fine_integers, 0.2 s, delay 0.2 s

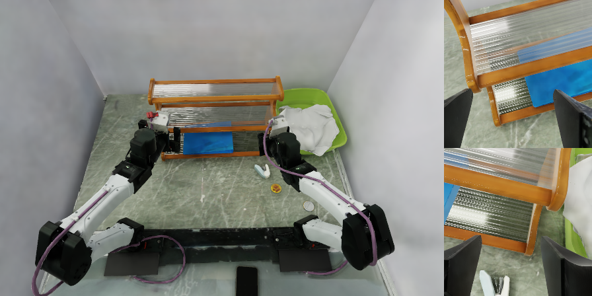R 342 -199 169, 92 16 -35, 21 -97 12, 63. L 339 187 226, 94 -21 -26, -23 -97 -6, 87. Camera -186 9 956, 53 -3 -85, -2 -100 2
34197,-19879,16873,-25332,-3830,-17725,6315,33890,18714,22571,23979,-3330,18512,8712

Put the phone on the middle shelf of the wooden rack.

30268,-18853,11137,-25997,-4882,-15063,6384,32726,14533,21806,23305,-6784,17095,8780
